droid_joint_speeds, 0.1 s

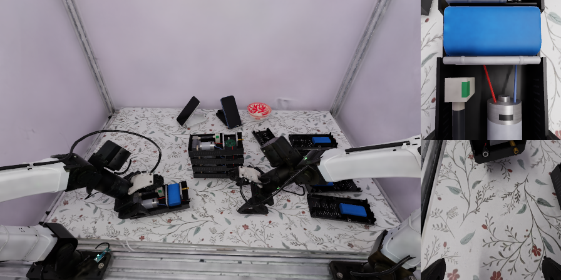R joints 48 91 46 -8 -29 -32, 188 -68 75, 0 71 -70, 100 0 0, 93. L joints -32 64 30 -31 20 42, 172 225 60, 17 -50 -85, -97 -22 -6, 84. Camera -186 2 643, 74 4 -67, 4 -100 -1

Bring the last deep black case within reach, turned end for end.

[0.00, 0.00, 0.00, 0.00, 0.00, 0.00, 0.00, -0.02, 0.04, 0.04, 0.06, 0.08, 0.02, 0.25]
